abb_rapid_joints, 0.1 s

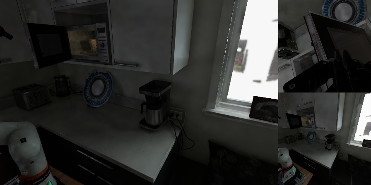R joints -21 -53 39 -78 9 82 60, 203 329 716, 75 -12 -65, 43 83 35, 11. Camera -235 -739 710, 82 45 -36, 47 -88 -2
MoveAbsJ [-21.5,-52.6,39.1,-77.8,9.0,81.6,59.8], vmax, fine, tool0;
g_MoveTo 10.7;

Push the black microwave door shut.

MoveAbsJ [-22.1,-51.1,39.2,-75.8,8.3,81.1,59.8], vmax, fine, tool0;
g_MoveTo 10.3;
